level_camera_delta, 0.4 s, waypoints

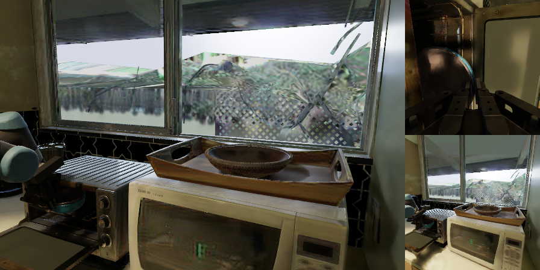R -463 347 779, 14 93 35, -35 38 -86, 6. Camera 546, 0 16 99, 100 -1 0

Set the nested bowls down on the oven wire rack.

R503500509501500500494
